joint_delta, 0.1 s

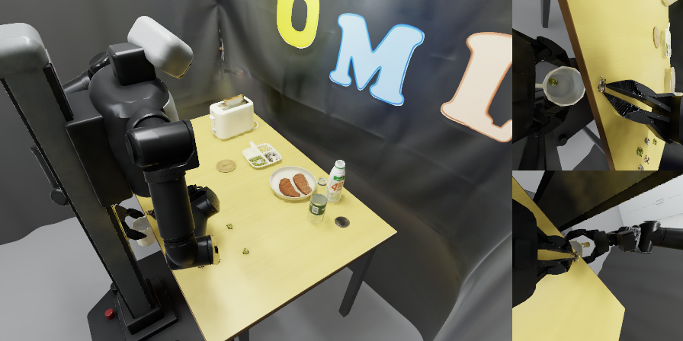R joints 2 -26 62 -103 25 -2 67, -21 109 11, -58 60 -55, 72 70 0, 11. L joints 60 20 -28 -78 -4 -33 22, -62 132 -85, 66 -24 -71, -34 -94 1, 80. Camera -121 -832 962, 41 64 -65, 85 -53 0

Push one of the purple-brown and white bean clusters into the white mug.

R509513512500514511492499 L500500500500500500500459
